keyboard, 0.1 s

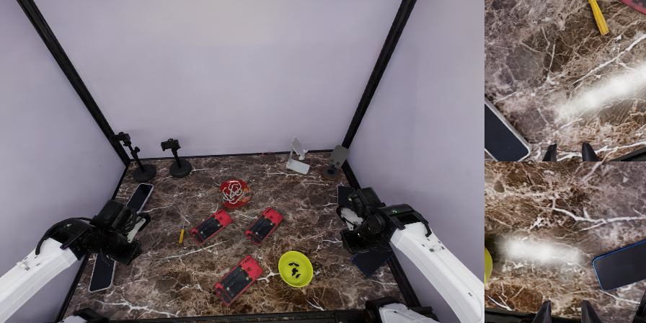R 319 693 271, -3 99 15, 98 0 20, 25. L -367 688 255, 6 98 20, 92 2 -39, 23. Camera 826, -2 73 68, 100 3 0

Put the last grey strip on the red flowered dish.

R> x1
